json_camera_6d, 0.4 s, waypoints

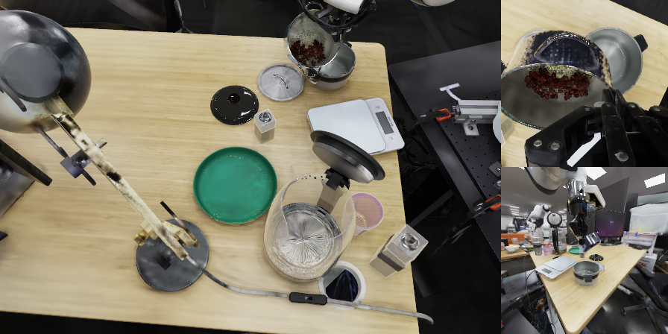R 191 -289 823, 0 29 96, 96 -27 8, 8. Camera 772, 0 -46 -89
{"arm": {"position": [0.191, -0.289, 0.823], "rotation": [-0.283, -0.917, 0.280, 0.959, -0.271, 0.081], "gripper": 0.008}}

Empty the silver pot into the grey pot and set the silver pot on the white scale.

{"arm": {"position": [0.214, -0.345, 0.850], "rotation": [-0.250, -0.958, 0.144, 0.967, -0.241, 0.077], "gripper": 0.000}}
